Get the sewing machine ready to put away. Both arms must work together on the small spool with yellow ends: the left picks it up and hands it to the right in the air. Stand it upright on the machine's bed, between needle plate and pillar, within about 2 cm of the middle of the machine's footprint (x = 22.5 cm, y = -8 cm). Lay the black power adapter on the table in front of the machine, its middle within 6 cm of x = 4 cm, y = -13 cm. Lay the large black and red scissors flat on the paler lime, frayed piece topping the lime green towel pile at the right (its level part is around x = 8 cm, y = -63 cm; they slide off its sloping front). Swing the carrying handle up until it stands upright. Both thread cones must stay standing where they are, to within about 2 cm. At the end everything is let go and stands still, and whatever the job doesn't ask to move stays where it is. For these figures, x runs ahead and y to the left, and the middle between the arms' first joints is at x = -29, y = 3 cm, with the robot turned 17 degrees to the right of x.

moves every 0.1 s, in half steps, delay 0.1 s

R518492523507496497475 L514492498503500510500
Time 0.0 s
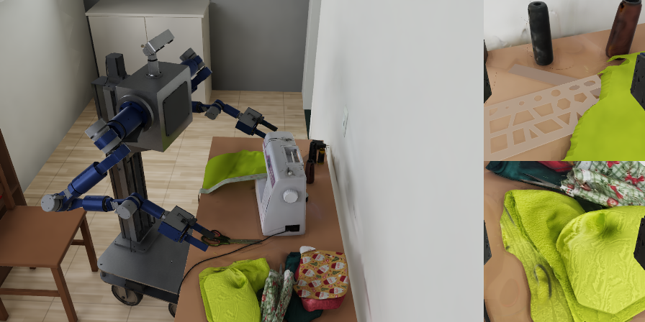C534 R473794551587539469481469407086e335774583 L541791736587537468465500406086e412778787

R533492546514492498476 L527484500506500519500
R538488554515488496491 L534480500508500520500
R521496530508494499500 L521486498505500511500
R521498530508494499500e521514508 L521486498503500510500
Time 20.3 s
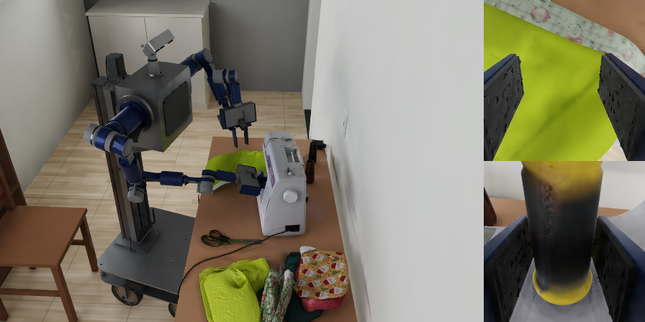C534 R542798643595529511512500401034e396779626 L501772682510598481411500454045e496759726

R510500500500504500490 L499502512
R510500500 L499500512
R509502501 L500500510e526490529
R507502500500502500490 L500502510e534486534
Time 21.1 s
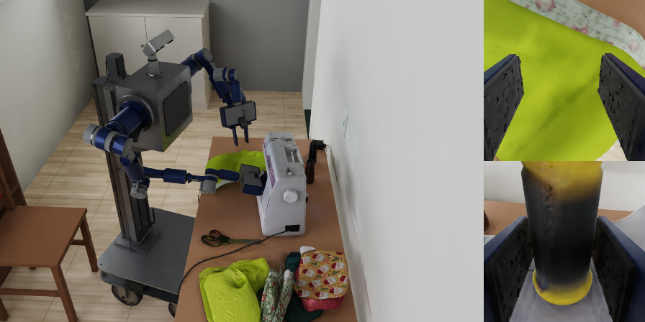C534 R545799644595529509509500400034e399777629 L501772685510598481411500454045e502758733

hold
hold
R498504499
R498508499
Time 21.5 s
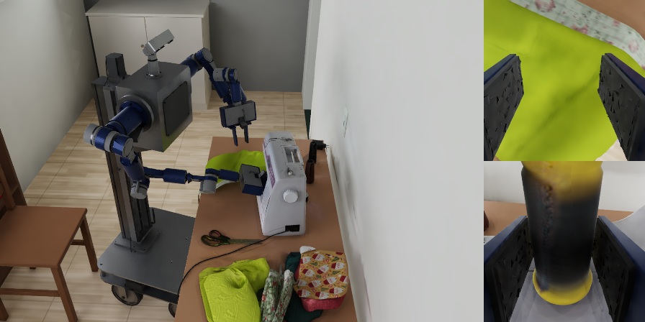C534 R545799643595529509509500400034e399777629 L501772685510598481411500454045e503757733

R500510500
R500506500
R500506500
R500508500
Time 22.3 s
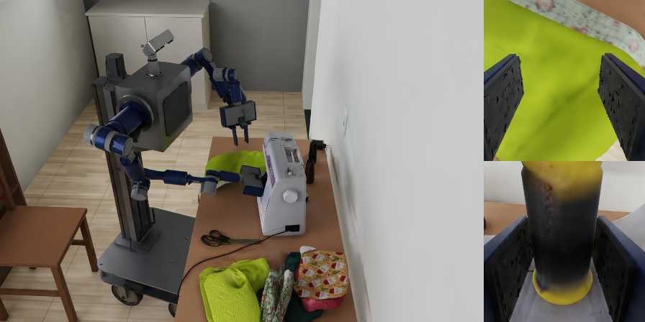C534 R546800643596527508509500400034e399778627 L501772685510598481411500454045e503757733

R497502500
R497500500
R499500502
hold
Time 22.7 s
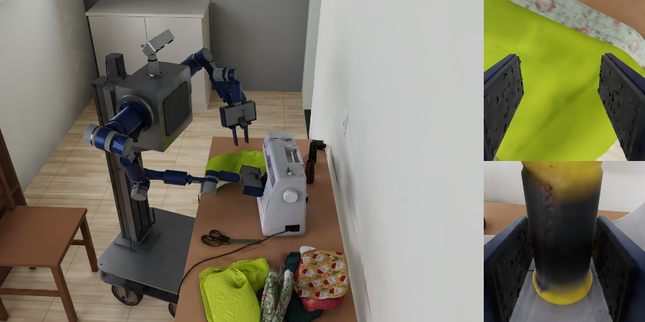C534 R546800643596528508509500400034e399778627 L501772685510598481411500454045e503757733

hold
R500502500500500500528
R500502500500500500528
R500500500500500500514
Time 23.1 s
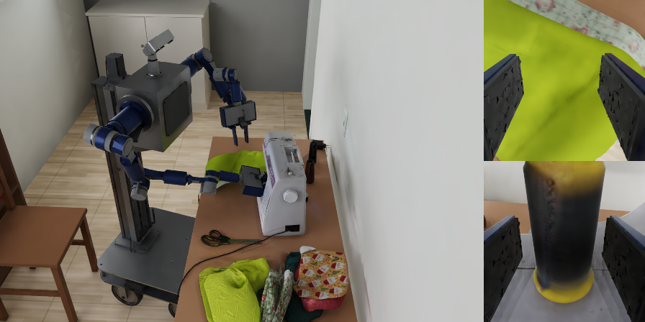C534 R545800643596528509509499400061e398778627 L501772685510598481411500454045e503757734

hold
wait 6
R471492499499498502500 L502504528
R441486497500496503500 L502506556
R432484495500496503500 L503508564498498499500e522506562
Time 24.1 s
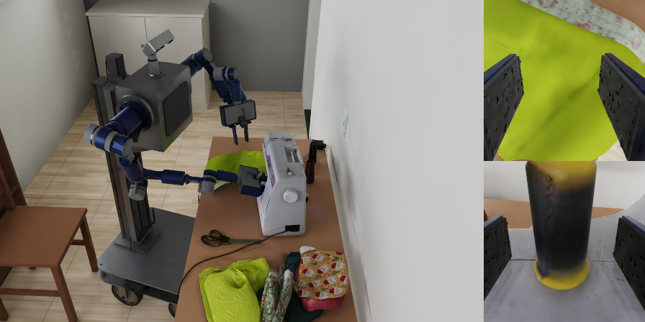C534 R538799642595529510511500401061e393778628 L501772692511597480411500454045e504758738

R457496499 L501506540e531492559
R459496492499496504500 L508506540501498498500
R443490484499494509500 L515508555500496500500
R437490482499492509500 L516508560502494501500e522492580
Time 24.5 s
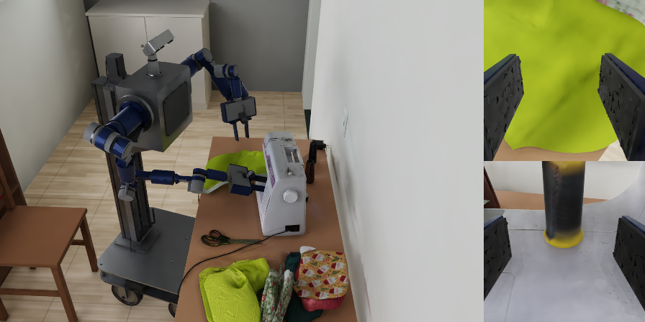C534 R528797641594533513513499401061e384780627 L503773701512597480412500452045e508758749

R444496472496490512500 L518508554502492501500e526482590
R449496458495488514500 L524508556501492498500
R449494454497488515500 L525510555500492500500
R453496452494488518500 L529512553500490500528e500492586
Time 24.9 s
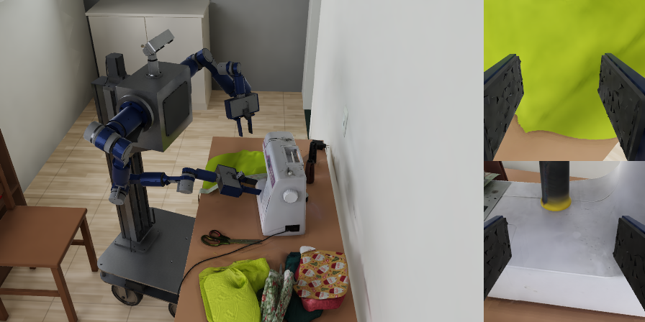C534 R516796633588542520522499402061e379782622 L507775713512597481415501447045e510757766

R457496447494488518500 L532512552500488500528e499488590
R458496448494488518500 L534510552500488500508
R462502453495492521500 L540510551501486498500
R468502452496498522500 L545512550501486498500
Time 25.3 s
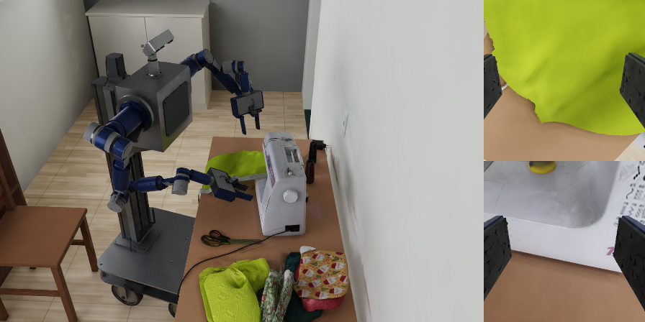C534 R507796623579556524530499405061e383785614 L515777723514597482420501440073e508757781

R474500457497500518500 L540512544500488500500
R480502463497500518500 L542512538500486500500
R479502460496504522500 L551512539500482500500
R482502463496504519500 L548512539500484500500
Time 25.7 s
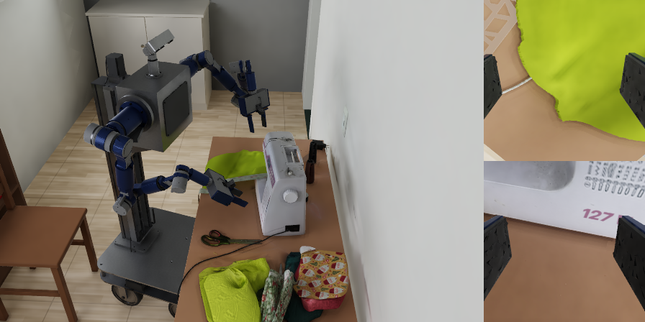C534 R502797613570568522529501404061e391786610 L525780732516597484427501431073e504757791

R484502467497506518500 L550512536500484500500
R484504467498508520500 L557514534500482500500
R486504468498508520500 L557514534500482500500
R489504467496510519500 L559512535500480500500
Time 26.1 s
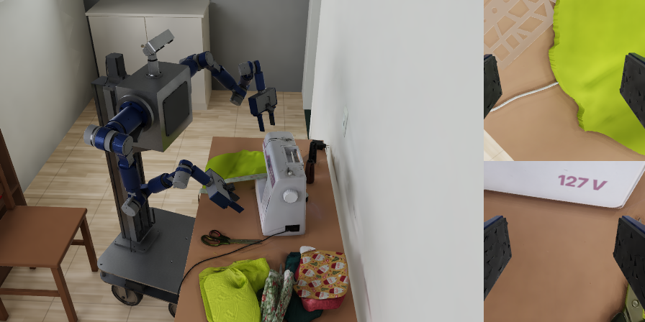C534 R498798606560578517523503403061e401784608 L536783739518597485437500423073e501756796

R491506469496510519500 L560512533500480500500
R489506470496510522500 L561512531500480500500
R494504481498506513500 L536508518500488500500
R496502482497506510500 L535508520500490500500
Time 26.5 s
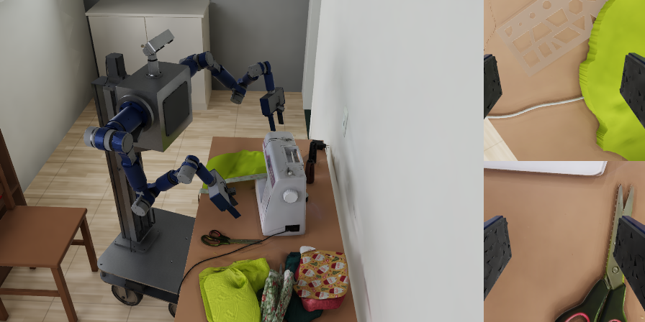C534 R497799600550586511516503401061e410782606 L547785745520597488448501415073e501755799

R490506476497510518500 L552510527500484500500
R492506470496512519500 L561512531500480500500
R496504482497508510500 L536506518500490500500
R494502484498508513500 L536506518500490500500
